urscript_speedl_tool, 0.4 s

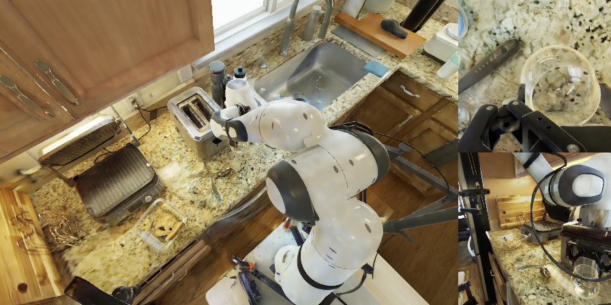R 51 863 515, 7 100 -4, -45 -1 -89, 76. Camera 938, 0 89 46, 100 0 0

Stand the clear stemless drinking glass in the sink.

speedl(in_tool([0.039, 0.002, -0.078, 0.00, 0.00, 0.00]), a=5)
rq_move(150)
